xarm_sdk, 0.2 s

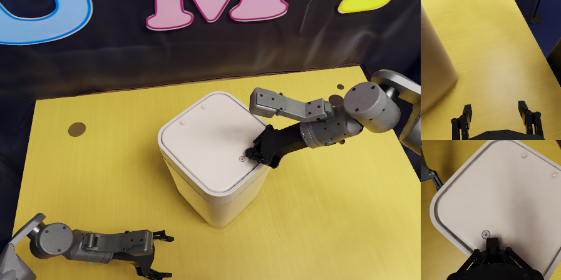R 422 -72 305, 17 66 -73, 97 -24 1, 0. L 270 131 130, -10 -79 -61, -99 13 0, 72. Camera 122 51 891, 51 -7 -86, -13 -99 0
right.set_servo_cartesian([422.1, -72.3, 304.7, 179.1, -43.0, 77.0])
right.set_gripper_position(0)
left.set_servo_cartesian([270.5, 130.6, 130.1, -179.6, -52.3, -97.9])
left.set_gripper_position(846)

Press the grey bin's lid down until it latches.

right.set_servo_cartesian([420.9, -74.5, 316.6, 179.6, -42.5, 76.6])
left.set_servo_cartesian([270.4, 130.7, 129.9, -179.7, -52.3, -97.9])
left.set_gripper_position(850)
